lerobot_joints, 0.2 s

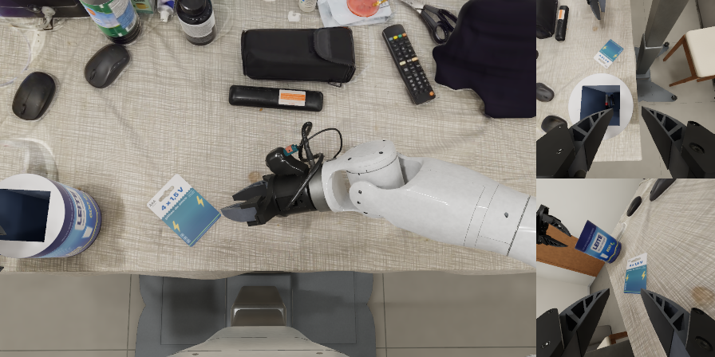R joints -51 -39 1 -103 85 22 18, 229 41 90, -9 87 -48, 57 -35 -74, 49. L joints 54 36 -15 -126 -22 -15 -47, 155 378 205, 3 -33 -94, -100 4 -5, 56. Camera 153 0 849, 16 -2 -99, 0 -100 2
{"right_j1.pos": -51.3, "right_j2.pos": -39.0, "right_j3.pos": 0.7, "right_j4.pos": -102.8, "right_j5.pos": 84.6, "right_j6.pos": 22.1, "right_j7.pos": 18.3, "right_grip.pos": 55, "left_j1.pos": 53.6, "left_j2.pos": 36.3, "left_j3.pos": -15.2, "left_j4.pos": -126.0, "left_j5.pos": -21.5, "left_j6.pos": -14.7, "left_j7.pos": -47.3, "left_grip.pos": 62}

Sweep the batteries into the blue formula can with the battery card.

{"right_j1.pos": -51.3, "right_j2.pos": -39.0, "right_j3.pos": 0.7, "right_j4.pos": -102.8, "right_j5.pos": 84.6, "right_j6.pos": 22.1, "right_j7.pos": 18.3, "right_grip.pos": 56, "left_j1.pos": 53.7, "left_j2.pos": 36.7, "left_j3.pos": -15.6, "left_j4.pos": -126.1, "left_j5.pos": -22.0, "left_j6.pos": -14.9, "left_j7.pos": -48.0, "left_grip.pos": 63}
